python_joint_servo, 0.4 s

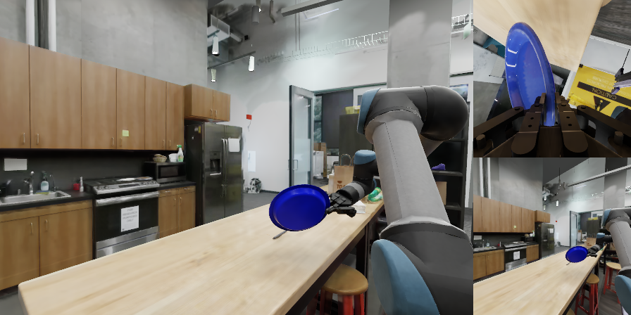R joints -253 -45 70 -42 -56 -12, 405 -390 171, 30 92 -25, -91 20 -37, 10. Camera 162 468 386, 61 -79 -4, -79 -61 2
arm.servo_j([-4.415, -0.788, 1.215, -0.732, -0.976, -0.217])
arm.gripper.move(0.010)

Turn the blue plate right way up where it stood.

arm.servo_j([-4.394, -1.071, 1.628, -1.294, -0.852, -0.489])
arm.gripper.move(0.000)
